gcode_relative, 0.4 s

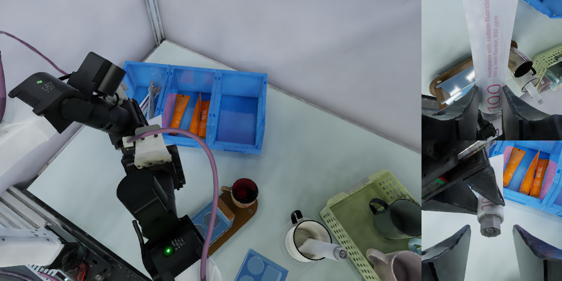R 279 194 228, 66 65 -36, 70 -71 -1, 47. L 306 230 217, 37 -26 -89, 75 -48 46, 23. Camera 149 -28 770, 38 24 -89, 52 -86 -2

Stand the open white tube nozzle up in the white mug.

T1 G91 G1 X0.7 Y0.2 Z0.8 A0.1 B-0.3 C0.0 S5.0
T2 G91 G1 X0.0 Y0.0 Z0.0 A0.0 B0.0 C0.0 S0.0
